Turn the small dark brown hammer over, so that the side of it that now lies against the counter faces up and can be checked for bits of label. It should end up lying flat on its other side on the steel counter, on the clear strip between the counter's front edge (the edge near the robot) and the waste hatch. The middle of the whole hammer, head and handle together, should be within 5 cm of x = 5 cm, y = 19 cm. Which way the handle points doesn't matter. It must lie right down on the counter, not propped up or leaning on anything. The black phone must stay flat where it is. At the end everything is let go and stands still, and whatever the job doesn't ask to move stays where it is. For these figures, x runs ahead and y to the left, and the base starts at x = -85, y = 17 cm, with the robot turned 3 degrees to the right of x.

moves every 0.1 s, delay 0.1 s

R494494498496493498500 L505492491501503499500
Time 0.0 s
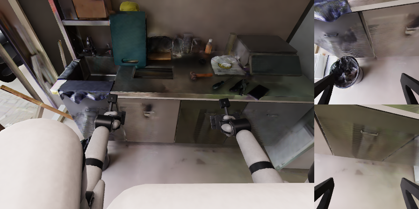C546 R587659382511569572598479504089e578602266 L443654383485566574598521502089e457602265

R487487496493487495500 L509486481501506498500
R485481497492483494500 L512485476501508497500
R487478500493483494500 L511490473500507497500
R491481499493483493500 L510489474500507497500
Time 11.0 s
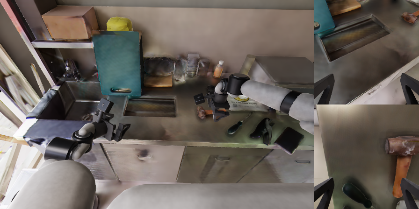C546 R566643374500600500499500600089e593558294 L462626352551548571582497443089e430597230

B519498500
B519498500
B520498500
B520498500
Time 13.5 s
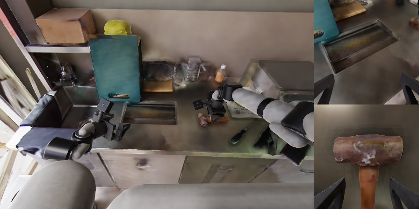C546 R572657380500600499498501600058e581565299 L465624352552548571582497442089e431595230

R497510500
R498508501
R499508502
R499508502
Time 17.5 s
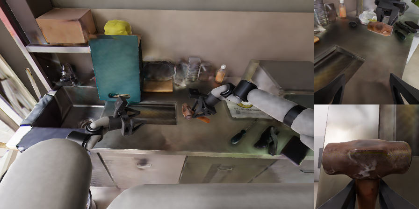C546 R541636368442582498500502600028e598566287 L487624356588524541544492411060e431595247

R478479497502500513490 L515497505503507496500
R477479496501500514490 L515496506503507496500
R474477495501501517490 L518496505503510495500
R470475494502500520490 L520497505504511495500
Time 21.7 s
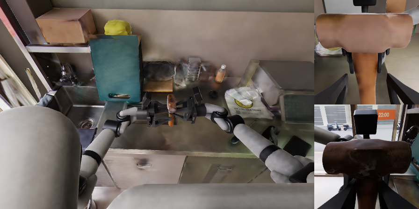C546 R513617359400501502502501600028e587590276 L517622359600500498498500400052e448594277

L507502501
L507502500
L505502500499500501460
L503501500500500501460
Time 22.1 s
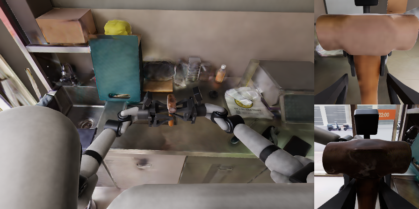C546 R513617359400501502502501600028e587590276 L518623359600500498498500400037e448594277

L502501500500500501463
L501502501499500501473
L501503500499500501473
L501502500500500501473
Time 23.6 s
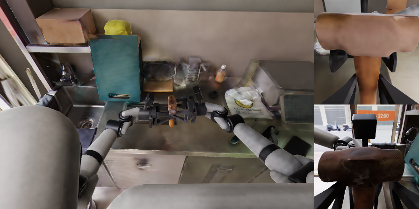C546 R513616360400500502502500600058e587590276 L519624359600501498498500400028e447594276

R515502500 L490500500500500507490
R530502502 L482501498500500516490
R537502507 L474503498502501521490
R537503510499503498500 L473506499503501522490
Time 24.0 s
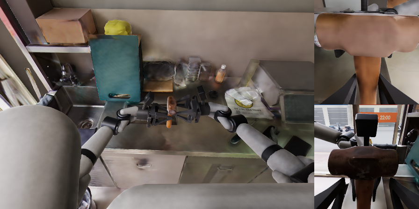C546 R521615361400498501501499600058e589589276 L513626358598518498498497400028e441591275

R529503508498503498500 L477506499503501521490
R526503508499505499500 L481503499503502520490
R523503508499507499500 L480505500503502520490
R520503508498508499500 L479507501503502520490
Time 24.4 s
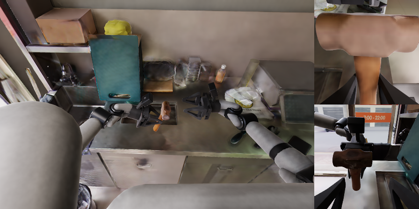C546 R529614364400499505505499600058e591588275 L506631357590543497498498400028e433584275

R517504506498509499500 L481507501503501520490
R514501506499509499500 L483506502503501520490
R512501505498510499500 L484506502503502519490
R511502504498510499500 L484508502503502519490
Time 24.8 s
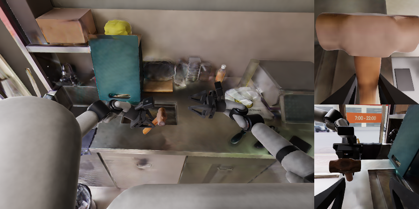C546 R534612366401499516516499599058e594588272 L497639355572569496497497400028e428577277

R509502502498510499500 L485509503503501520490
R509503502498510498500 L487508503503502520490
R507503502498509498500 L488508504503502520490
R507503502498508499500 L489508506503502520490
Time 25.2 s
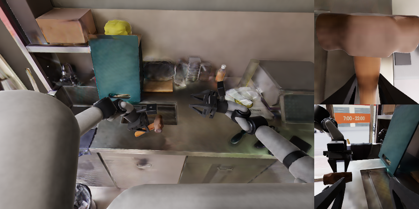C546 R535611367404499527527499596058e597588268 L490646354549587496496497400028e427573279

R506503501498507499500 L493508506503502519490
R506504501498506499500 L495509505503502518490
R506504501498504499500 L493512505502501519490
R505504501498503499500 L492513505502501520490
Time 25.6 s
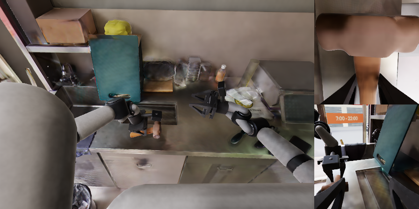C546 R536610367406499533533499594058e598588265 L487654354524597497496498400028e431572284

R505504501499503499500 L496510506502501518490
R505504501 L500507507502501515490
R505505501 L500504508502501512490
R504504501 L500499507502501507490
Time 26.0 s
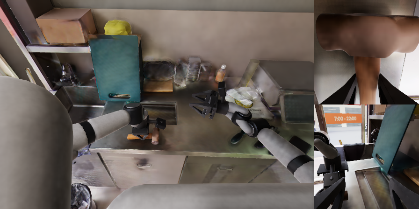C546 R536611367406499534534499594058e598588265 L485660353503600497495498400028e437572288

R503503501 L500499507502501502490
R502502500 L499501507
L498503506
L499503506
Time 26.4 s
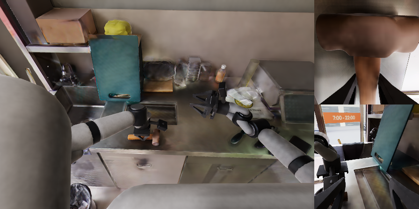C546 R537611368406500535535500594058e598588265 L485661354500600497495497400028e439573289

L500503506
L501503505
L500502503
L498501503
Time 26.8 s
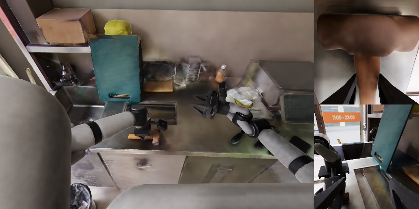C546 R537611368406500535535500594058e599588264 L486662355500600499495499400028e440573290

L498501502
L498501502
L498501501
L497501501
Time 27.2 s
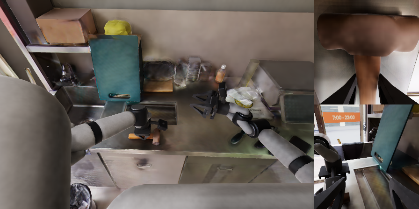C546 R537611368406500535535500594058e599588264 L486662355500600499494499400028e440573290

L497501501
L498501500
L498501500
L498501500500499501525
L498501500500499501525
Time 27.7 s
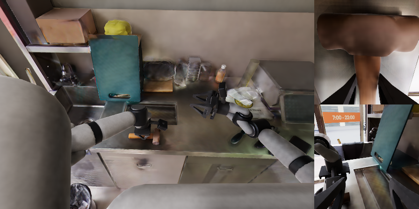C546 R537611368406500535535500594058e599588264 L486662356500600500494500400029e440574290

L499501499500500500522
L500499499500500500505
hold
hold
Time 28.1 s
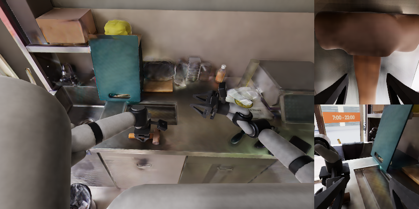C546 R537611368406500535535500594058e599588264 L485663356500600500494500400051e440573290

hold
L501489500
L501479500
L500464501
L499456500
L498452500
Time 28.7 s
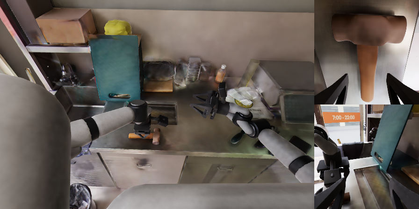C546 R537611368406500535535500594058e599588264 L486651356500600500495500400051e437568290

L498453500
L497472499
L498491499
L499502495
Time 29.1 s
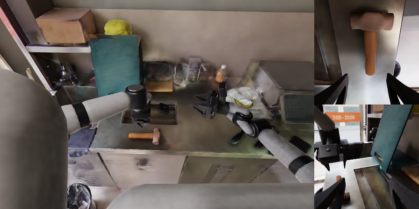C546 R537611368406500535535500594058e599588264 L486638357500600502494502400051e433561291

L499503495
L499503495
L499503496
L499502497
hold
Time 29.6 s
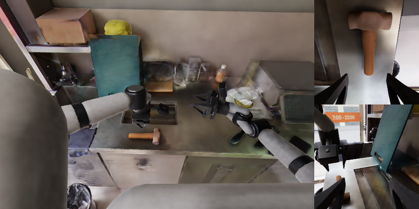C546 R537611368406500535535500594058e599588264 L486638356500600501494501400051e433561291

hold
hold
hold
hold
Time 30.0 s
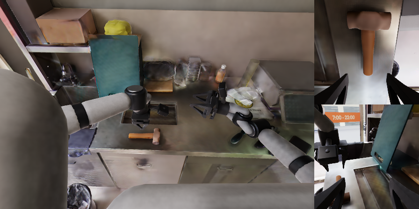C546 R537611368406500535535500594058e599588264 L485638356500600500494500400051e433561291

hold
hold
hold
hold
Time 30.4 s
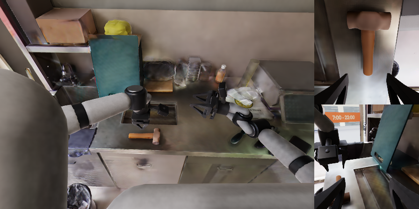C546 R537611368406500535535500594058e599588264 L485638356500600500494500400051e433561291

hold
hold
hold
hold
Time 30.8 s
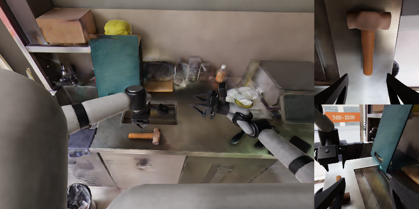C546 R537611368406500535535500594058e599588264 L485639356500600500494500400051e433561291

done
